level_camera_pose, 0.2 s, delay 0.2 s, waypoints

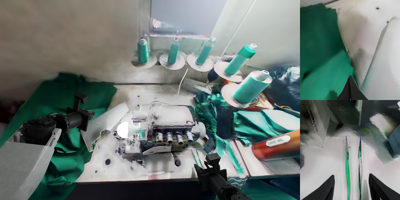R 253 592 50, -12 77 63, 98 0 19, 47. L -247 496 251, 28 71 64, 92 -1 -40, 0. Camera 619, 3 83 56, 100 -4 0
R563648263488577563598500519047 L438624313528571564592499460000

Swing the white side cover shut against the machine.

R561651267488576564598499519047 L441628309528571565592500460000
